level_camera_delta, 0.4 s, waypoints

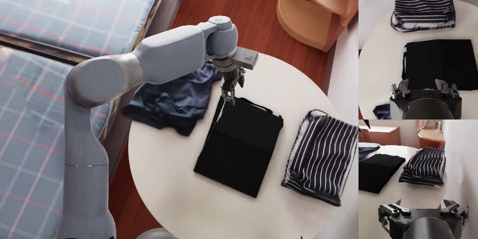R 423 1078 33, 13 58 80, 99 0 -15, 103. L 192 996 477, 30 95 -10, -45 5 -89, 69. Camera 1187, 0 93 36, 100 0 0

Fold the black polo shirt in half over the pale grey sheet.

done
